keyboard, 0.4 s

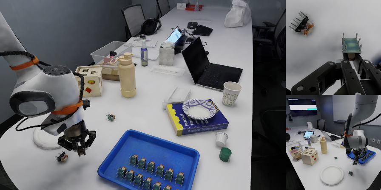R -251 570 469, -1 100 0, 97 1 23, 15. Camera 641, -2 56 83, 100 4 0

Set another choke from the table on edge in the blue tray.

> a1 x15
